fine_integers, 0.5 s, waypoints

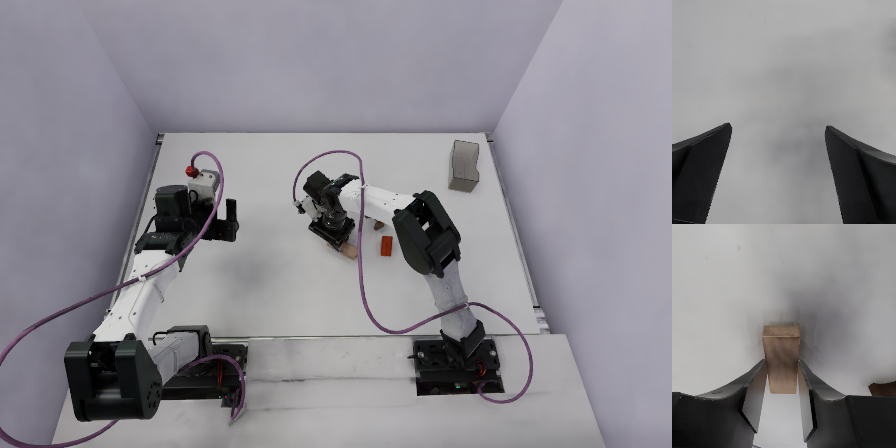R 311 -31 22, 7 10 -99, 83 -56 0, 30. L 306 277 154, 76 -20 -61, -22 -97 5, 91. Camera -177 15 940, 51 -4 -86, -2 -100 3
31057,-3110,2184,-27206,-14498,-1651,2991,30613,27679,15408,26878,-2747,13069,9080

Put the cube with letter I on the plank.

30981,-3170,3989,-27231,-14482,-1750,6620,30615,27680,15412,26871,-2748,13086,9080
